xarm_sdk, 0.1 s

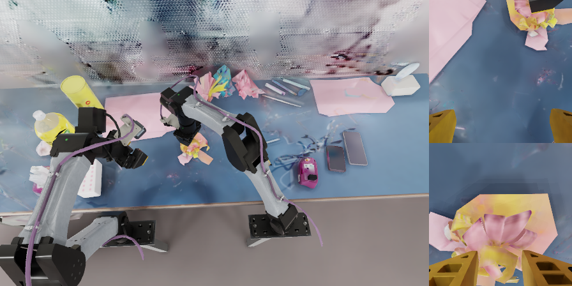R 333 38 60, 1 1 -100, 85 -52 0, 30. L 235 207 174, 37 -35 -86, -68 -74 1, 71. Camera -115 -34 851, 47 -3 -88, -5 -100 0
right.set_servo_cartesian([333.3, 38.5, 59.8, 179.7, -0.8, 58.4])
right.set_gripper_position(278)
left.set_servo_cartesian([235.5, 206.9, 173.8, 179.5, -31.1, -42.4])
left.set_gripper_position(651)

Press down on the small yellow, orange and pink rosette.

right.set_servo_cartesian([331.7, 37.8, 42.2, 179.8, 0.0, 58.4])
right.set_gripper_position(268)
left.set_gripper_position(660)
